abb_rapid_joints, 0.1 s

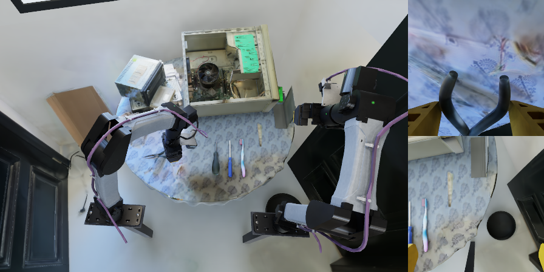R joints -13 76 97 -82 -5 -10, 275 -355 321, 49 -2 -87, -2 -100 1, 93. L joints -39 110 78 -67 -3 30, 248 125 64, -10 14 -99, -93 -36 4, 53. Camera -136 -10 886, 50 0 -87, 5 -100 3
T_ROB_R: MoveAbsJ [-12.8,76.0,97.2,-82.2,-5.4,-10.4], vmax, fine, tool0;
T_ROB_R: g_MoveTo 93.0;
T_ROB_L: MoveAbsJ [-38.6,109.6,77.7,-67.4,-3.0,30.4], vmax, fine, tool0;
T_ROB_L: g_MoveTo 52.8;

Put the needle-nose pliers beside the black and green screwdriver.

T_ROB_L: MoveAbsJ [-41.6,106.9,74.4,-63.0,-3.3,42.5], vmax, fine, tool0;
T_ROB_L: g_MoveTo 12.2;
